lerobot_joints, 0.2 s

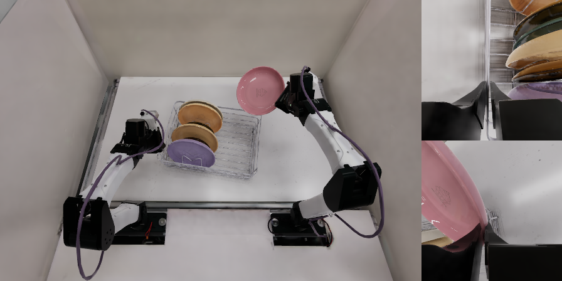R joints 10 83 76 -30 9 37, 406 -233 236, 76 -1 -65, -34 -86 -38, 4. L joints -6 64 38 -19 13 -9, 288 233 111, 66 -29 -69, -13 -95 27, 5. Camera -170 26 940, 50 1 -87, 1 -100 0
{"right_j1.pos": 10.2, "right_j2.pos": 83.4, "right_j3.pos": 75.9, "right_j4.pos": -30.5, "right_j5.pos": 8.8, "right_j6.pos": 37.4, "right_grip.pos": 5, "left_j1.pos": -6.3, "left_j2.pos": 63.7, "left_j3.pos": 37.9, "left_j4.pos": -19.0, "left_j5.pos": 12.7, "left_j6.pos": -8.7, "left_grip.pos": 6}

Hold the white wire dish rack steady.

{"right_j1.pos": 2.9, "right_j2.pos": 85.1, "right_j3.pos": 72.1, "right_j4.pos": -26.7, "right_j5.pos": 2.2, "right_j6.pos": 43.2, "right_grip.pos": 0, "left_j1.pos": -8.1, "left_j2.pos": 62.2, "left_j3.pos": 37.4, "left_j4.pos": -18.3, "left_j5.pos": 4.4, "left_j6.pos": -17.7, "left_grip.pos": 0}
